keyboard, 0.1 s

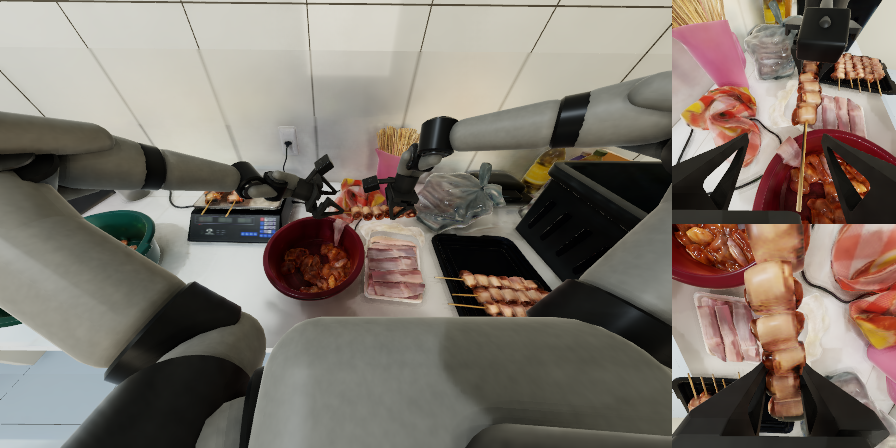R 173 379 424, -10 100 -2, 2 2 100, 34. L 4 350 442, 84 50 19, 22 1 -98, 88. Base. Camera 539, 0 71 70, 100 -1 0

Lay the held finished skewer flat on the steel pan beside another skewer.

R> a7 r1 w3 x7 L> d7 r1 e5
